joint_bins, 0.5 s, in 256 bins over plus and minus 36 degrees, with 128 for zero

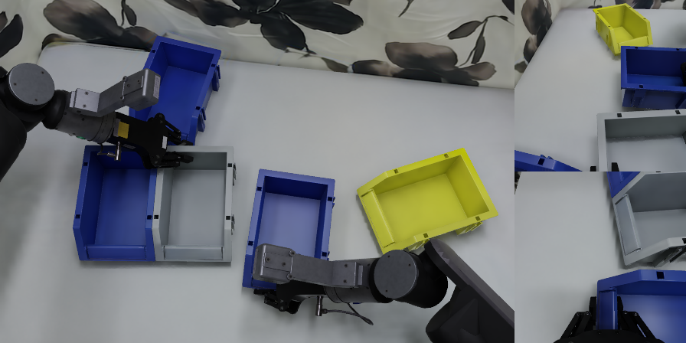R joints 4 26 -38 -110 -13 38 53, 292 54 32, 10 68 -73, 99 -14 1, 22. L joints -74 40 111 -47 -58 -20 -65, 501 185 70, 1 -74 -67, -100 1 -2, 19. Camera 147 63 850, 38 0 -93, 1 -100 0

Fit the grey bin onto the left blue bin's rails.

128 128 128 128 128 128 128 0 102 136 132 103 134 166 120 136
